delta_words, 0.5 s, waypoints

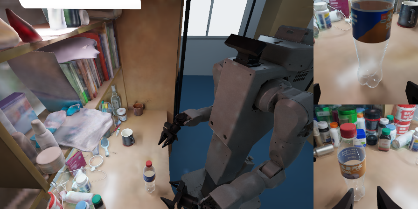R 28 695 602, -63 29 -72, -75 1 66, 25. L 53 811 398, -82 22 53, 54 2 84, 89. Base. Camera 943, 0 56 83, 100 0 0

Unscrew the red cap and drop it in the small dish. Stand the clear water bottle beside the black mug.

R left 20 up 12 near 74 cw 1 tipleft 1 open 1 L left 12 down 7 away 12 tipaway 5 cw 4 tipleft 6 close 1 B500500500
